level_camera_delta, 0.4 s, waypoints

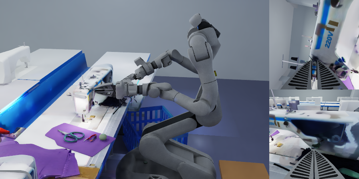R -91 666 1961, -88 47 -6, -6 1 100, 0. L -222 611 1673, -100 0 0, 0 98 19, 13. Camera 810, 0 34 94, 100 0 0

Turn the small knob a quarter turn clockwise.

R500500500500500500500 L501500499449499500496
